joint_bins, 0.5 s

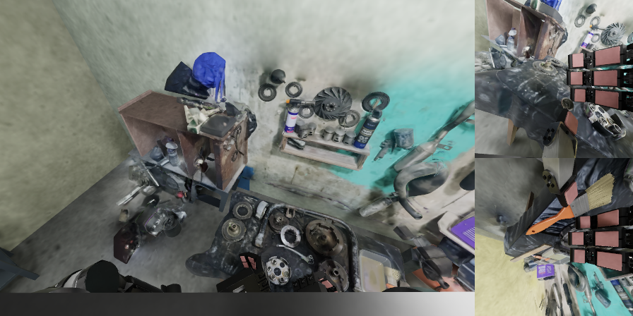R joints 64 -90 -114 -66 32 -46 -81, 230 -296 55, 41 21 -89, 73 -66 18, 34, tips -26 92 160, -27 137 164, -40 145 130, -37 164 104. L joints 51 99 62 -46 80 74 -114, 324 -48 52, 4 -62 -78, -86 38 -34, 28, tips -21 -99 155, -31 -130 148, -41 -145 121, -39 -162 93. Torso joints 25. Base. Camera 108 -2 927, 71 0 -71, 0 -100 0

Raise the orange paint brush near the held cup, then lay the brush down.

130 122 134 140 127 121 123 71 128 128 128 128 128 128 128 128 128 128 128 128 133 131 132 138 126 123 132 57 128 128 128 128 128 128 128 128 128 128 128 128 128 128 128 128
